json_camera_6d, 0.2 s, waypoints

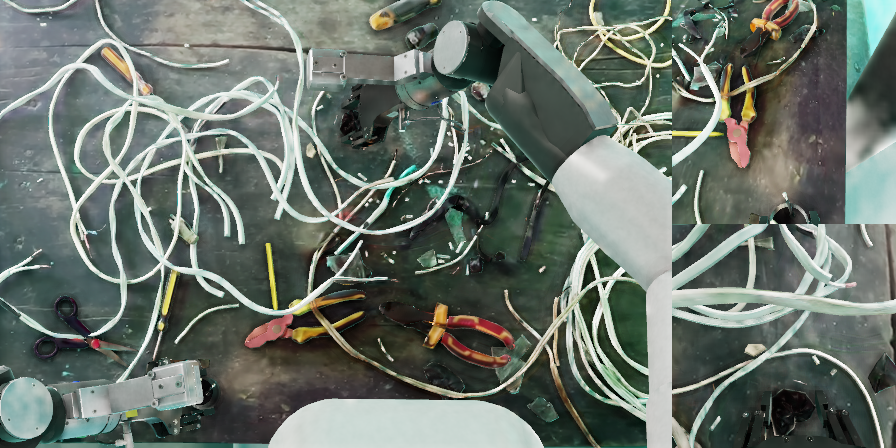R 21 -139 1134, -50 19 84, 3 -97 24, 41. L -169 208 1030, 58 7 81, 19 96 -22, 40. Camera 1085, 0 -23 -97
{"right": {"position": [0.021, -0.139, 1.134], "rotation": [-0.865, -0.141, -0.481, 0.028, -0.972, 0.235], "gripper": 0.041}, "left": {"position": [-0.169, 0.208, 1.030], "rotation": [0.789, -0.283, -0.545, 0.192, 0.957, -0.220], "gripper": 0.040}}

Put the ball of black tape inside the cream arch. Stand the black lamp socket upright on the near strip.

{"right": {"position": [0.021, -0.140, 1.132], "rotation": [-0.865, -0.139, -0.482, 0.025, -0.972, 0.236], "gripper": 0.056}, "left": {"position": [-0.168, 0.208, 1.030], "rotation": [0.784, -0.279, -0.554, 0.184, 0.958, -0.222], "gripper": 0.064}}
